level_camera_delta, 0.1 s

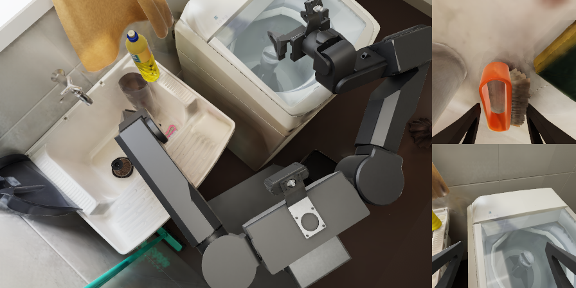R 182 591 467, -48 37 80, 85 -4 53, 99. L -338 1095 355, -16 97 16, -8 14 -99, 54. Base. Camera 1127, 0 97 25, 100 0 0

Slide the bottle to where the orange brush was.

R500500500 L500500500500500500502 B500500500
